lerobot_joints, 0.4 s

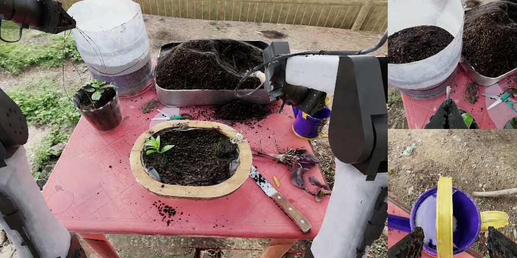R joints 5 111 83 -36 52 46, 444 -327 141, 32 -76 -56, -85 -49 18, 56. L joints 22 113 128 -59 39 29, 496 315 339, 75 -37 -55, -43 -90 2, 2. Camera -75 -5 574, 68 2 -73, 3 -100 -1
{"right_j1.pos": 4.9, "right_j2.pos": 110.9, "right_j3.pos": 82.8, "right_j4.pos": -36.0, "right_j5.pos": 51.9, "right_j6.pos": 46.4, "right_grip.pos": 60, "left_j1.pos": 21.8, "left_j2.pos": 112.8, "left_j3.pos": 127.6, "left_j4.pos": -58.6, "left_j5.pos": 38.6, "left_j6.pos": 29.0, "left_grip.pos": 2}

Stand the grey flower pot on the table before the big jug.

{"right_j1.pos": 3.5, "right_j2.pos": 112.2, "right_j3.pos": 81.9, "right_j4.pos": -31.0, "right_j5.pos": 49.0, "right_j6.pos": 43.6, "right_grip.pos": 58, "left_j1.pos": 22.0, "left_j2.pos": 113.8, "left_j3.pos": 125.8, "left_j4.pos": -55.5, "left_j5.pos": 38.5, "left_j6.pos": 29.3, "left_grip.pos": 0}
